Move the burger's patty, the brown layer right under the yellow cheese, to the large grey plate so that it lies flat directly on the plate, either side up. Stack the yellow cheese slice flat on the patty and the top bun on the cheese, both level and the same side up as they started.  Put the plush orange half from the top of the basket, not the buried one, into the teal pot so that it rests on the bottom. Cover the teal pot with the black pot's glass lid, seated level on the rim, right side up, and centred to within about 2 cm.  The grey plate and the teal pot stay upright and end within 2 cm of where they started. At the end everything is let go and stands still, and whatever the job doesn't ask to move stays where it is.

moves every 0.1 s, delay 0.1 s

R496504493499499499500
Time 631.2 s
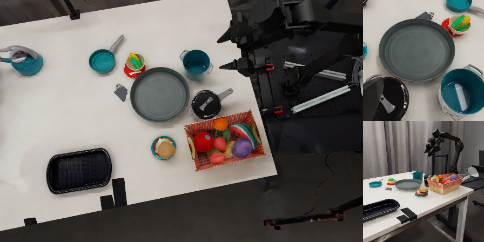C575 R530669349423564496493498600086

R492508487498498498500
R483517471497495496500
R476523459497493495500
R471528450497492494500
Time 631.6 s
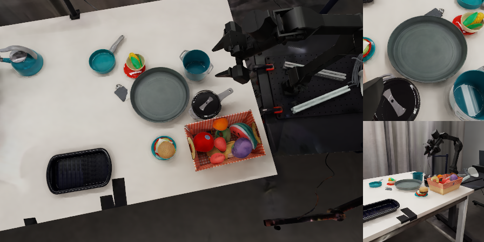C575 R525674341426567490488501599086

R471529448497493493500
R470530447498493493500
R470531448500493494500
R470531448501493494500
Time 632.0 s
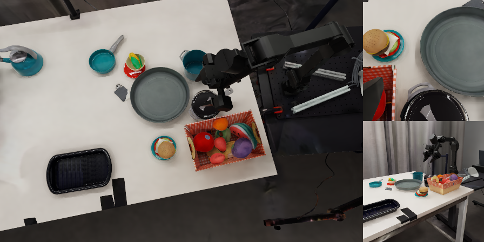C575 R512688318435574480477506597086

R470531449501494494500
R470531449501494494500
R471532449502494495500
R472531452502494495500
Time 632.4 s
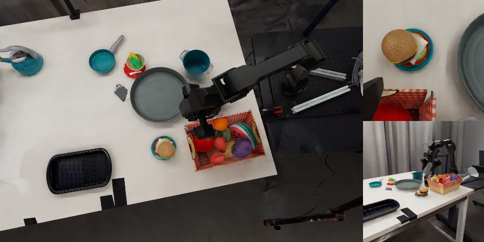C575 R499702298443579477469506595086

R474531455503495495500
R481522467502496497500
R488514479
R494506491
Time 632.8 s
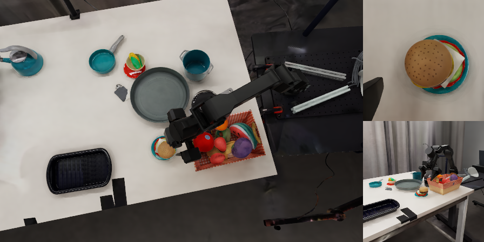C575 R491712284449582476464505593086

R498501497
hold
hold
R496507498
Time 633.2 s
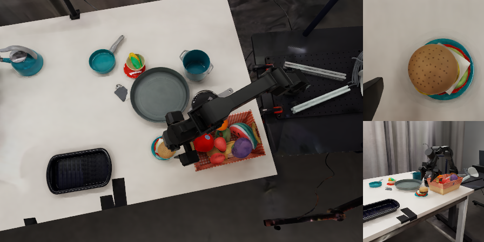C575 R491713283449582476464505593086

R491514496
R485526494
R481532493
R486530495
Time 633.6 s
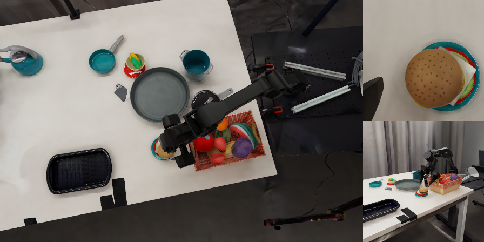C575 R486722282448582476465505593086

R494524498501500499500
R499517499
R500513499501499498500
R499507500
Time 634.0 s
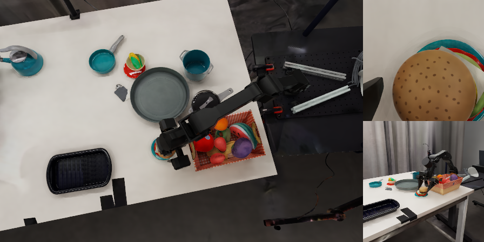C575 R484730281450583477465505594086

hold
hold
hold
hold
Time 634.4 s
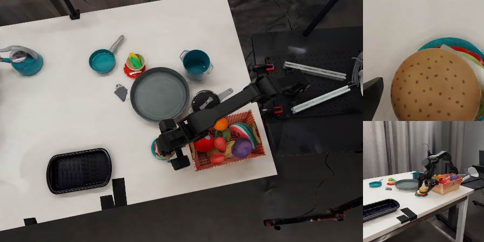C575 R484730281450584477465505593086

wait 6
R500500499500500500461
R501500500500500500461
R500500500500500500476
R500501500500500500488
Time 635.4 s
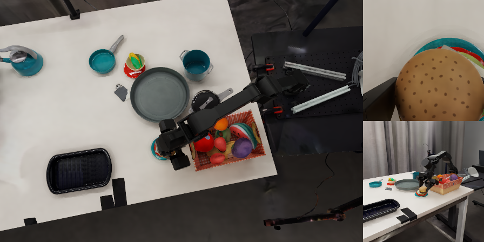C575 R484730281450584477465505593060

R500500500500500500488
R501501499500500500488
R500491500498500503490
R501483500497500504490
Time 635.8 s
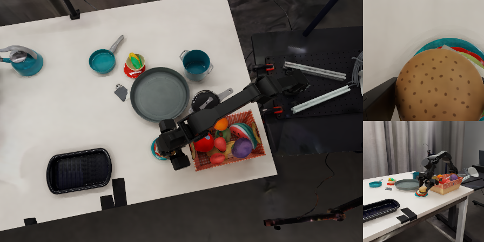C575 R484730281450583477464505593060

R499466508497501506490
R498455515497502507490
R495466537499502504490
R493481551501502501490
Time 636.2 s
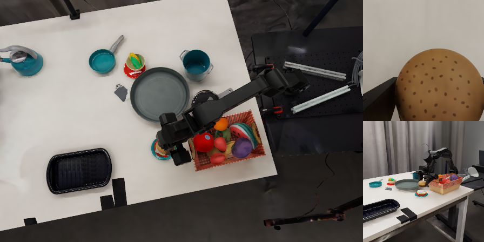C575 R483715287443578474466506594060

R491496560502503499490
R491500561502503499490
R492501561501502499490
R491501561501502499490
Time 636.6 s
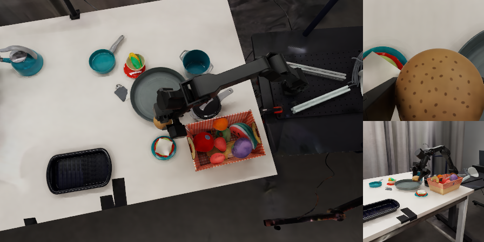C575 R481715309444580478469505595060

R491503560501503499490
R492505557501503499490
R493515547501502499490
R494524538501502499490
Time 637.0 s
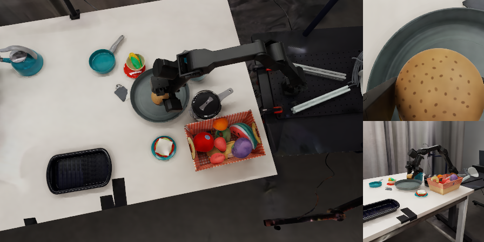C575 R478717333445581481473504596060

R496533519501501498490
R497537506
R498530500500500499490
R499523501500500498490
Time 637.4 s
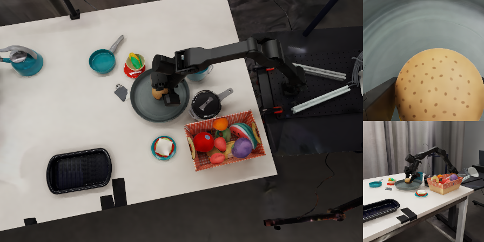C575 R477732340447583482474504597060

R499515501
R499511500
R500505500
hold
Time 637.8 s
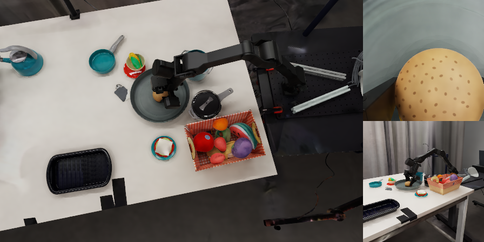C575 R477736341448583482475505597060

hold
hold
R500500500500500499523
R500499500500500499523
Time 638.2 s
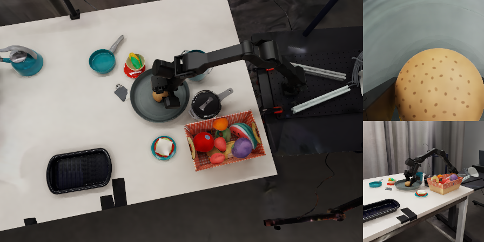C575 R477736341448583482475505597065

R500499500500500500518
hold
R502492501500501499500
R505484501499502498500
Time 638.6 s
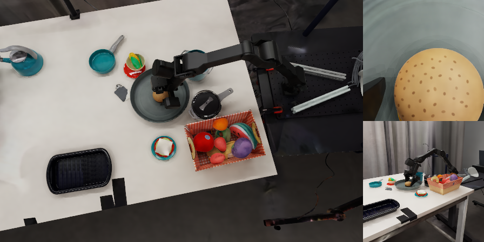C575 R477735341449584482475505597083

R509466501497505497500
R513453501496508496500
R523450495493514493500
R531454489491519490500
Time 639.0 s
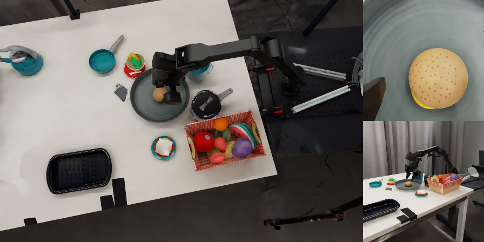C575 R483719340452586483486512598083

R537468481489523487500
R540478478488525486500
R541487476489527486500
R542489475490527486500
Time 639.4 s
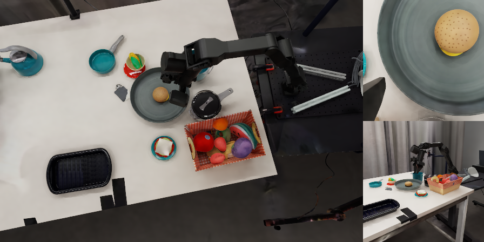C575 R499708330462591485523526594083

R542491474491528486500
R541493474492528486500
R541494475494529486500
R541495475495529487500
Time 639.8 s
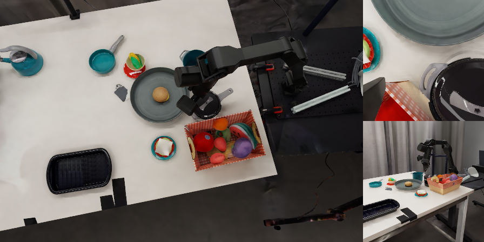C575 R514705320473595488558526577083

R541498475497529488500
R541499475498530488500
R539501476499528489500
R537503478500527490500
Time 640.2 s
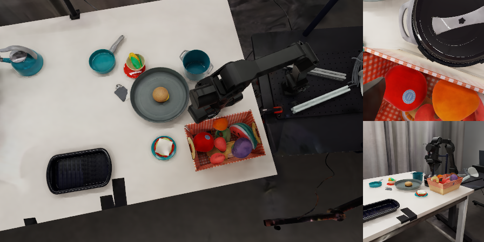C575 R530704309485599494587517546083

R526502484501520493500
R517501489501513496500
R508500495501506499500
R503500499
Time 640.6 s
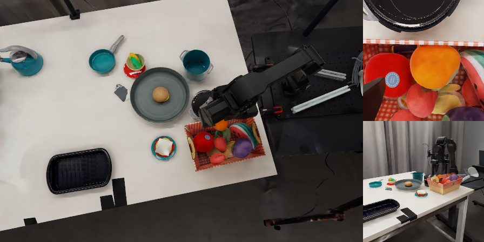C575 R540704302491600498597509524083

hold
hold
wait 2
R499506499500500499500
R498513498501500498500
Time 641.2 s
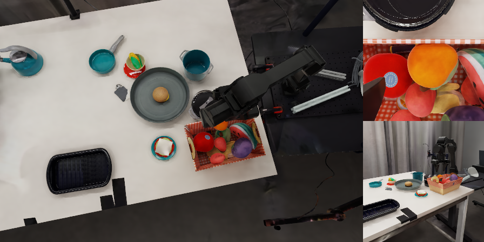C575 R540704302491600499597509523083

R497525497502500497500
R498533497502500496500
R498528497502500497500
R499519498501500498500
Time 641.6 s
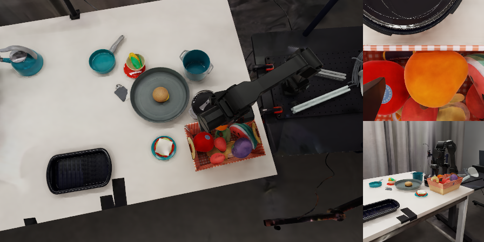C575 R539715301496600501597504523083

R499512498
R499510499501500498500
R499506500
R500502500
